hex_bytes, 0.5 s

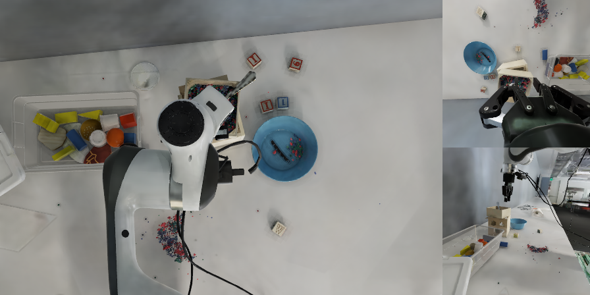R -56 1032 95, 2 100 4, -100 2 -6, 45. Camera 1301, 0 100 7, 100 0 0

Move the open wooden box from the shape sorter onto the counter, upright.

6098BC8B17EF8278A293B
